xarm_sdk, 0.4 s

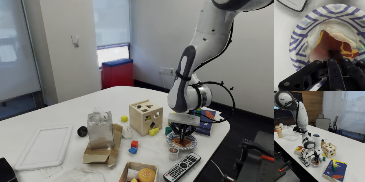R 484 -200 32, 0 0 -100, 94 33 0, 7. Camera 154 534 599, 60 -71 -36, -77 -64 -2
arm.set_servo_cartesian([483.7, -200.4, 32.3, -179.8, 0.0, 109.5])
arm.set_gripper_position(73)

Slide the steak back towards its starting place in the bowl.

arm.set_servo_cartesian([481.9, -198.4, 32.2, -179.9, 0.0, 109.4])
arm.set_gripper_position(75)
